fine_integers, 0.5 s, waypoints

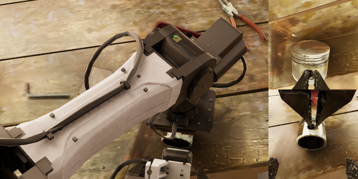R 189 -35 63, 82 -31 -47, -35 -94 2, 85. L 257 -63 71, 7 -2 -100, -33 -94 0, 10. Camera -2 6 761, 44 0 -90, -17 -98 -8
18922,-3531,6349,25019,-4359,14928,8541,25734,-6259,7108,30832,-5280,1155,971

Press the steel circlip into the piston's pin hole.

18969,-3605,6385,25127,-4402,14819,8636,25607,-5828,7477,30783,-5269,1242,356
